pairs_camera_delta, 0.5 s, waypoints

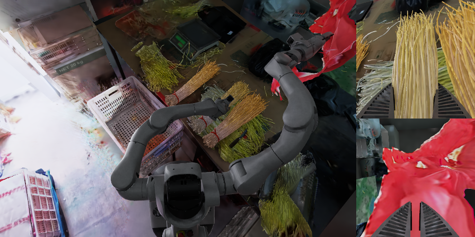R 744 -407 916, 83 -47 28, 5 -44 -90, 15. L 320 -104 1295, 34 -20 92, 67 73 -10, 80. Camera 1179, -1 -46 -89

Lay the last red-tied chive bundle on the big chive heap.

R: position x=+0 y=+0 z=+0 grip=-2 | L: position x=+0 y=-1 z=+0 rotation rx=+0.4 ry=+0.0 rz=-0.1 grip=+22
